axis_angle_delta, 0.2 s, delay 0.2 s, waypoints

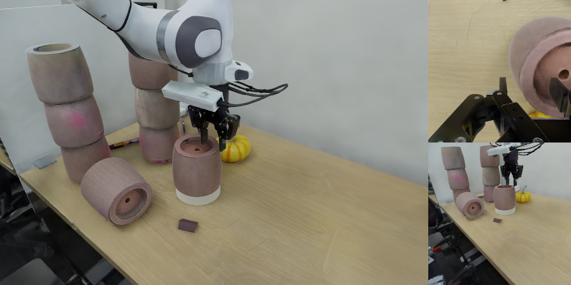R 561 -10 183, 0 0 -100, 0 100 0, 52. Camera 76 -368 556, 69 50 -52, 59 -81 0

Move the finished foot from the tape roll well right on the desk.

position: -0.3 0.0 -2.8; rotation: 0.87 -0.29 0.39 0.5; gripper: 5.2
